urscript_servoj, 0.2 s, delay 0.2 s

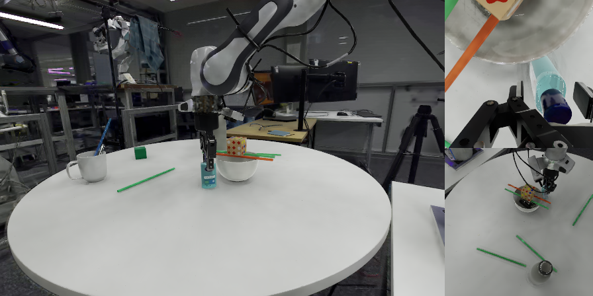R joints -4 33 13 -105 -9 137 -39, 641 88 76, 0 0 -100, -79 62 0, 58. Camera 199 598 299, 58 -77 -24, -80 -60 -2
servoj([-0.0755, 0.5680, 0.2278, -1.8381, -0.1514, 2.3849, -0.6753])
rq_move(86)

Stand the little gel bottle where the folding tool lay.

servoj([-0.0901, 0.5220, 0.2446, -1.8414, -0.1376, 2.3364, -0.6842])
